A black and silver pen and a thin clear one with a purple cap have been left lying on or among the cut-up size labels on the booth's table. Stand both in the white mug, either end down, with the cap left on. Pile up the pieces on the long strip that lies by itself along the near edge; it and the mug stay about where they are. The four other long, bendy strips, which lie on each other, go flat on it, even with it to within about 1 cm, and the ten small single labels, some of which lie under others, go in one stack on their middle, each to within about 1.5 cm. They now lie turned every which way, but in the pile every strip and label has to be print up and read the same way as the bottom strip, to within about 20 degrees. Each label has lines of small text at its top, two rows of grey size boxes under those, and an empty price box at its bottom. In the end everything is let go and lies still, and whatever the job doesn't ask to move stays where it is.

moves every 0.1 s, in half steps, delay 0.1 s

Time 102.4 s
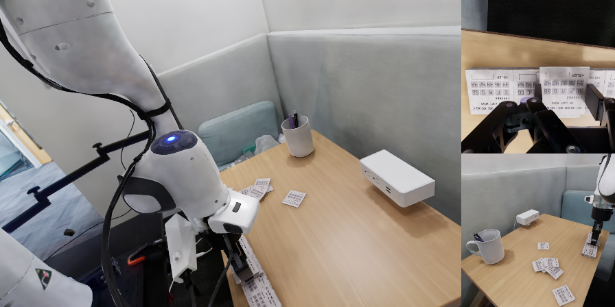C529 R461621329498600500465499594050e438453322

R507496499
hold
hold
hold
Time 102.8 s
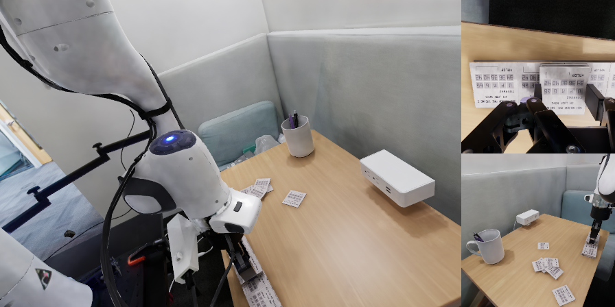C529 R462620329500600500465499594050e439453321

hold
hold
hold
R497498500498500501528
R497496500498500501528
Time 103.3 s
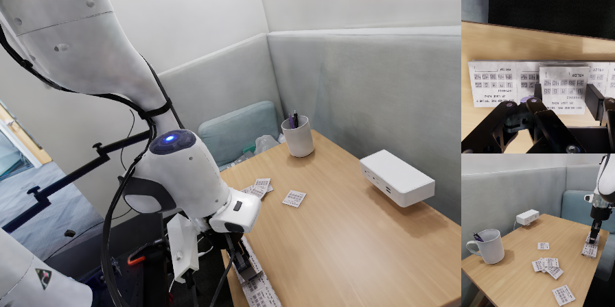C529 R462620329500600501465499594050e438453322

R500484513498508501527
R504472527500514500518
R509460565501532502509
R514452599504548502500
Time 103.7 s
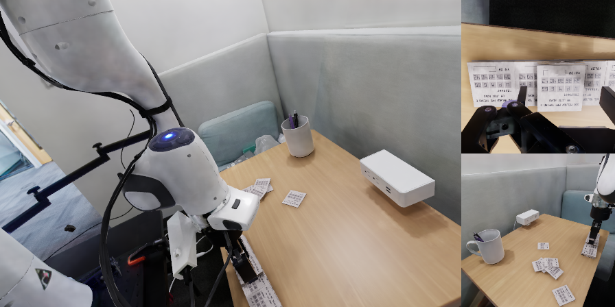C529 R462619331500600499470501595077e435452327

R519456627504562502500
R519466643504568502500
R519478645504572502500
R519488640504574502500
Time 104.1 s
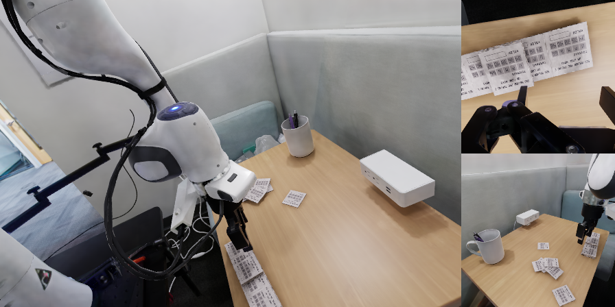C529 R465614348501600501496499600077e426449338

R523498632503576503500
R526508626501576504500
R528530625500576503500
R530546625498576501500
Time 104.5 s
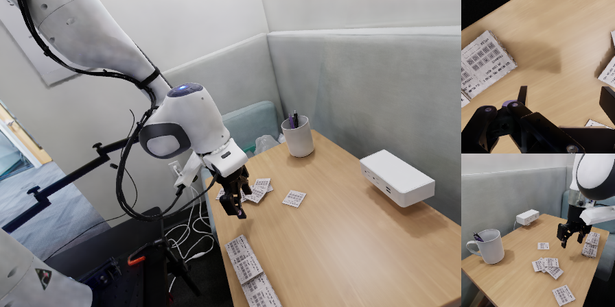C529 R467612372502600504535496593077e416451352

R527562612497568503500
R526570598497560503500
R524566563497542503500
R520558538497528503500
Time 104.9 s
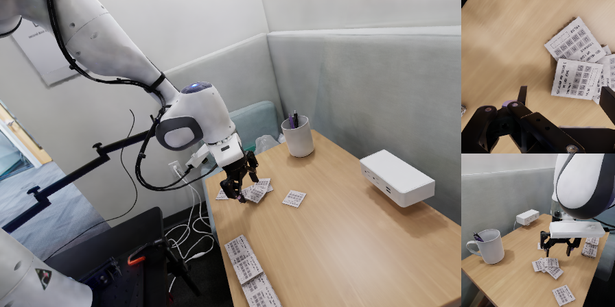C529 R469618387503600504559496581077e412458362

R517542514497518503500
R512528505498512504500
R508516504498508504500
R504508502498506504500
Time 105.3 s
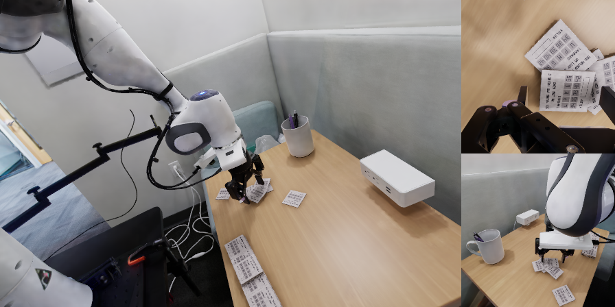C529 R471624390504600502565496576077e412465367

R503504500499506506500
R502504499499506506500
R500504500499506506500
hold
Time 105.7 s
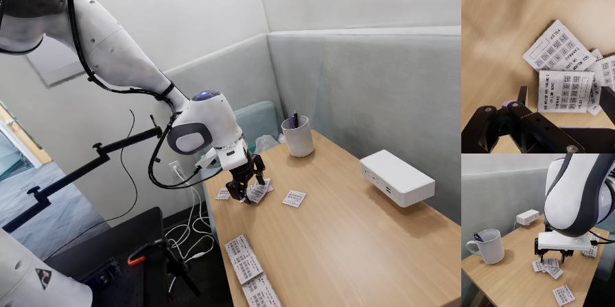C529 R471624390503600502566496575077e412466367

hold
hold
hold
hold
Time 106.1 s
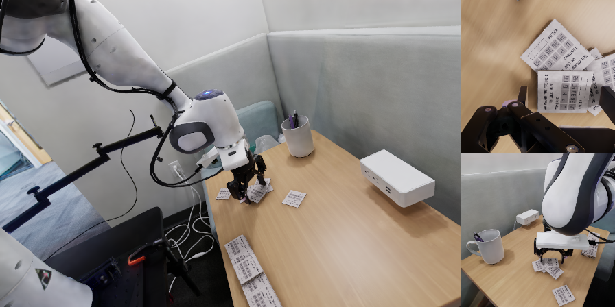C529 R471625390501600502568497574077e413466367

hold
hold
hold
R500500500499498498461
R502502499499498498461
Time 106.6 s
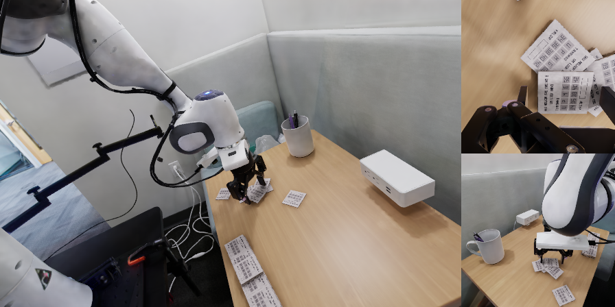C529 R471625390501600502567498574076e413466367

R500502497499498498464
R500502497499500498474
R502502499499500498484
R500502497500500500485
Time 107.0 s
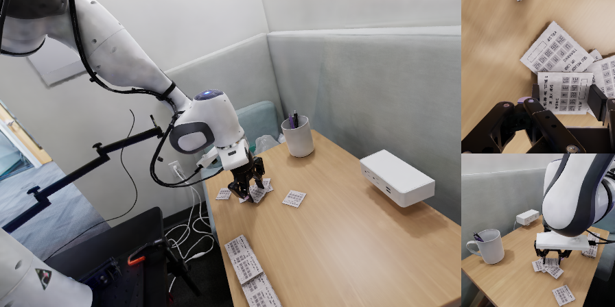C529 R471625390501600502567498574054e412466367

R500502497500500500485
R500502497
R500502497
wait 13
R499492498
R499482498500498500490
R498460488499484498490
R495438478499472498490
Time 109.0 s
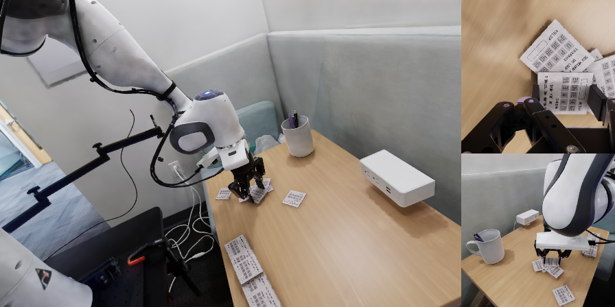C529 R472625390501600501566498575054e413465366

R491428458499448498490
R486422445502428499490
R480434428502408499490
R477448418502394499490
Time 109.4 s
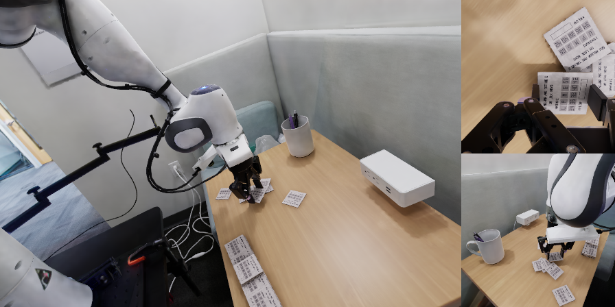C529 R472619382502600499541500591054e414460362

R474460412503386497490
R474466412503382497490
R474468412505382496490
R479468414505380496490
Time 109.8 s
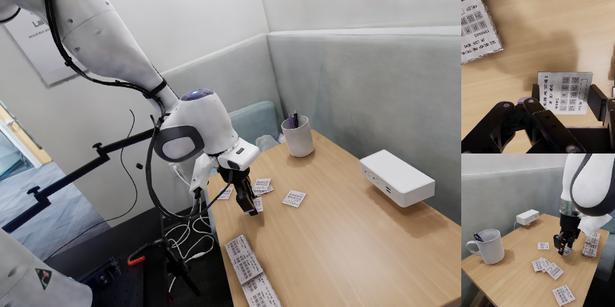C529 R469618370502600500492500600054e421455352

R479468414505380496490
R480468413506380495490
R482468412506380495490
R482470412505380493490
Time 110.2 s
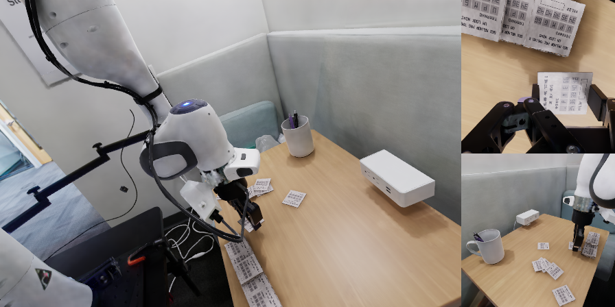C529 R467618357502600503437499578054e430452338

R483472410505382493490
R482474412505382493490
R481474414506384495490
R483474416506388495490
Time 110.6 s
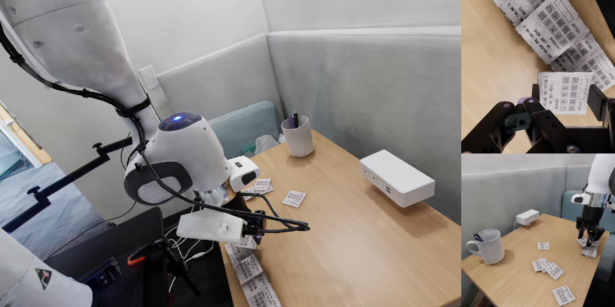C529 R464617341499600507402498522054e436450320

R489476426506402495490
R489480436506414495490
R493492457503436495490
R494504471502452496490
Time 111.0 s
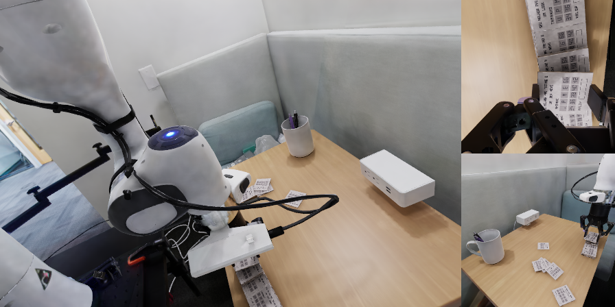C529 R462617332497599509402499481054e438450310

R497512487500470497490
R499520493499482498490
R505518493499490498490
R511516494499494496490
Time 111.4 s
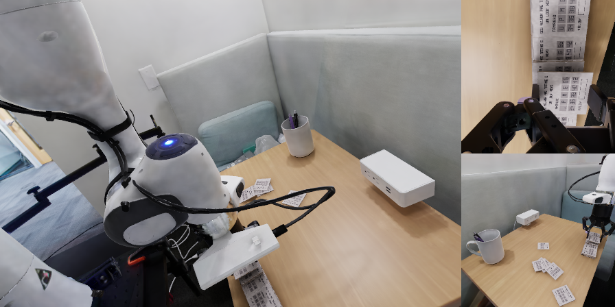C529 R460619330495599510406498467054e439451307

R513510494499494496490
R513504494499494496490
R513502494497494497490
R513498494498496494490
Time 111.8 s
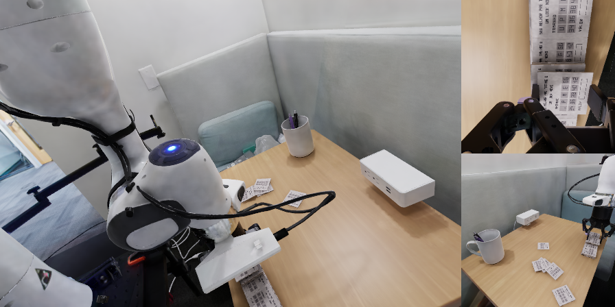C529 R460620330495599511406498467054e441452307

R512498493496496495490
R509498495
R506498498
R504498499
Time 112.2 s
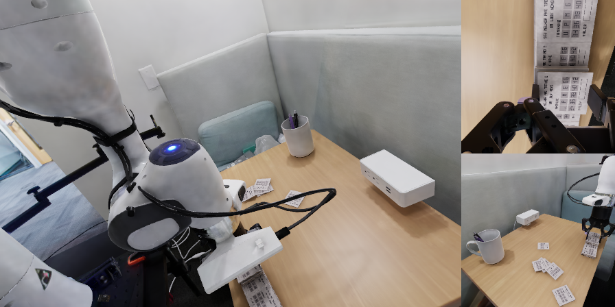C529 R461621329496600509406500465054e441453309

hold
hold
hold
hold
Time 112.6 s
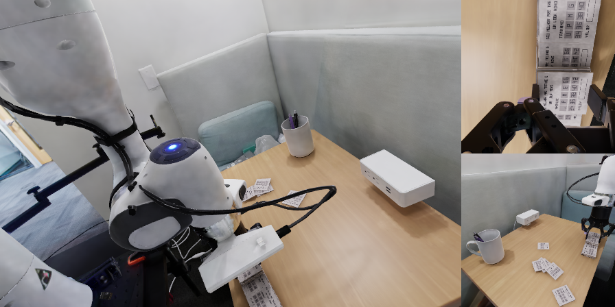C529 R462621329497600509406500465054e441453309

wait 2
R500496500500500500524
R500494500500500500524
R499482511500510500524
R499470524500520500515
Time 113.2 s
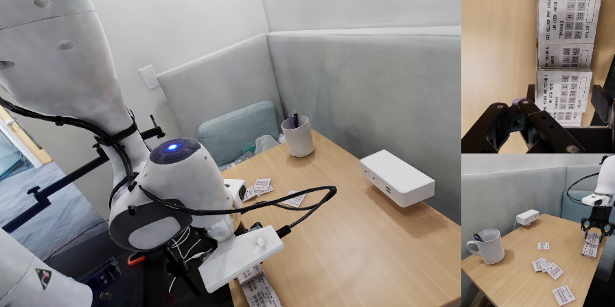C529 R462620329497600509406500465067e440452310

R497464557500546500505
R494460588498568501500
R490468617496588501500
R489476631494598502500
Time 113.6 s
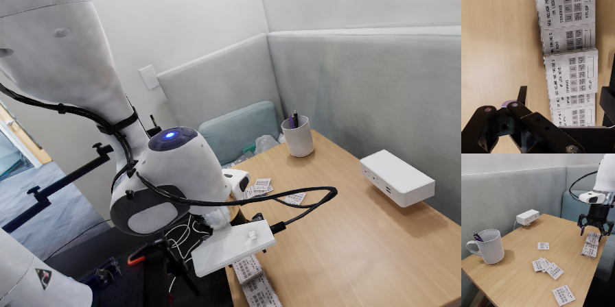C529 R464617337500600508400501491077e437450317

R489486638495604504500
R495492636495608504500
R500498629495610507500
R502502625495612507500
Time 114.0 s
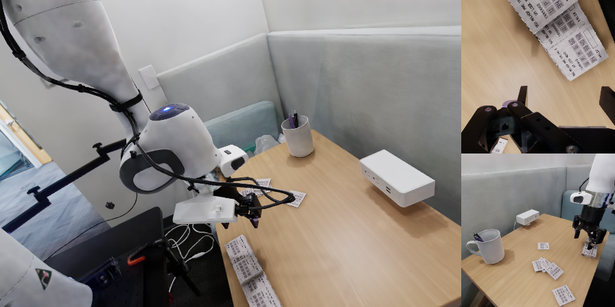C529 R462614358504600505409502542077e428449334

R503506627496612508500
R503512630496612508500
R503530627498610510500
R504548624496608511500
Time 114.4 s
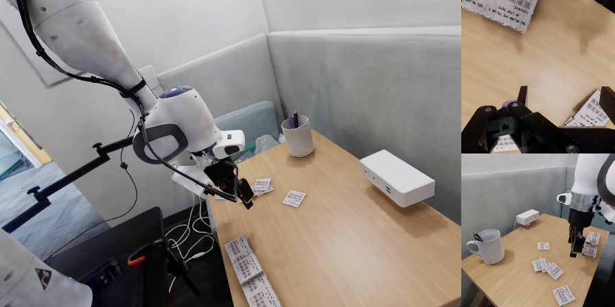C529 R463612375504600503438500579077e418450348

R505566604495596509500
R507578587495584509500
R507578559495560507500
R505574535495542507500
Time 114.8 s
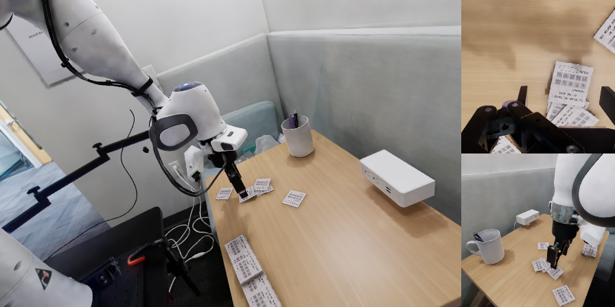C529 R463618393502600502482499598077e411457361

R504560515497526505500
R501544504497516505500
R497530503498510507500
R494522502499508506500
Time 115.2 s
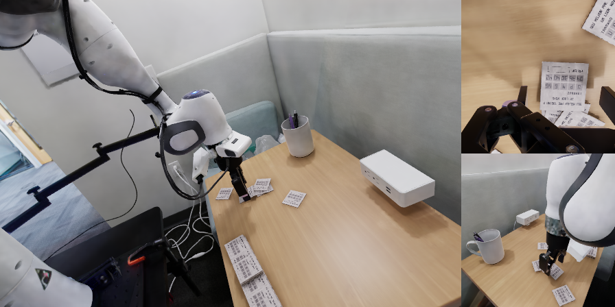C529 R464624394503600500489500599077e411463366

R493516501499508506500
R492516499499508506500
R492516499498508507500
R492516499499506506500
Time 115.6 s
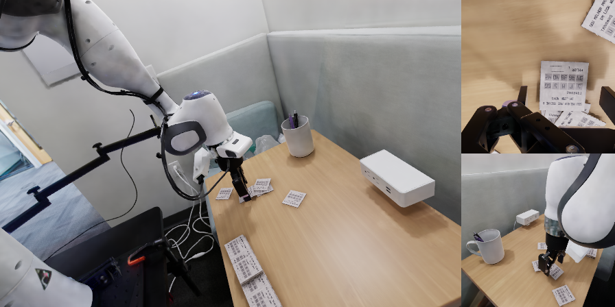C529 R464625394502600500491500600077e411464366

R496512501
R497508500
R498502501
R497500503
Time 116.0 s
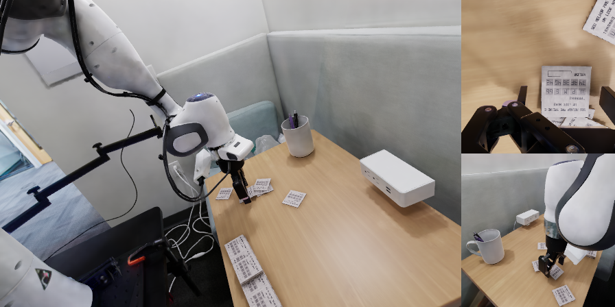C529 R464626394500600500493500600077e412465367

R495498504
R495498504
R497498503
hold
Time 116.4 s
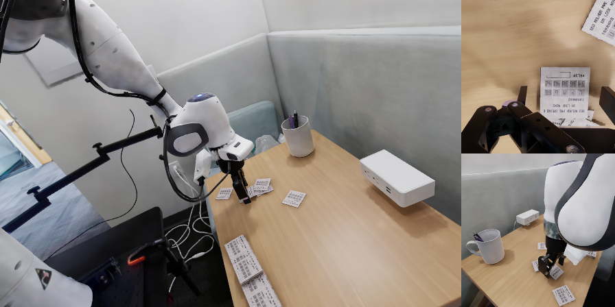C529 R463626395500600500493500600077e412465367

hold
hold
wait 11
R499500496500500500461
R499500496500500500461
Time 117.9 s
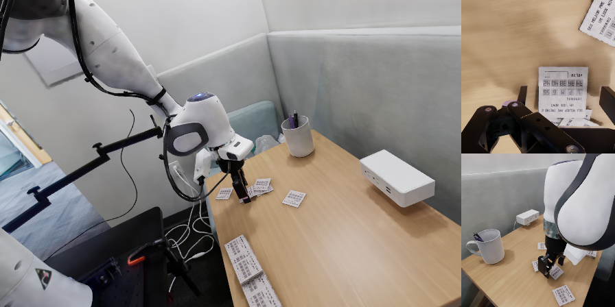C529 R463626395500600500493500600076e412465367

R499500496500500500464
R500500497500500500474
R499498498500500500484
R499500498499500498488
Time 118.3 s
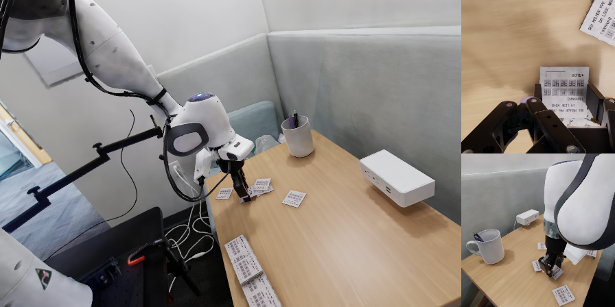C529 R463626395500600500493500600050e412465367

R499500498499500498488
R499500498499500498488
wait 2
R499488498
R499478496500498500490
R500454469500496503490
R502434439498492504490
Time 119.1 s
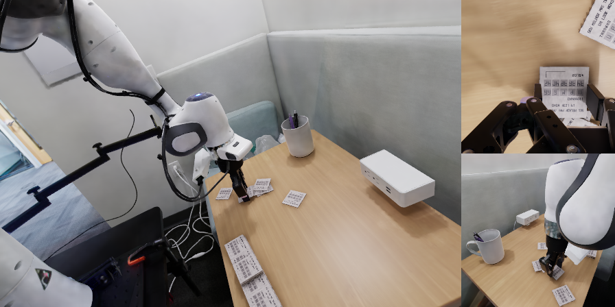C529 R463625394500600501493499600050e412463365

R501426398498486507490
R497424368497482513490
R492442349497478515490
R491460341498478517490
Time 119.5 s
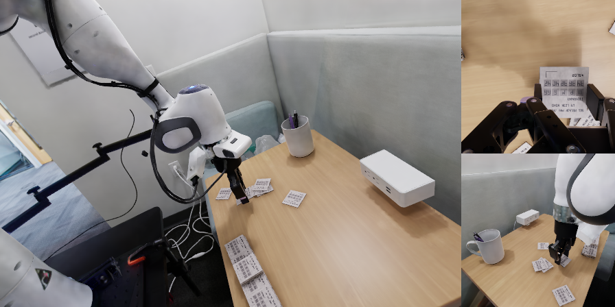C529 R464616379498600499488501599050e413455358

R488476341498476517490
R488486347500476518490
R487490352500476518490
R488492360501476517490
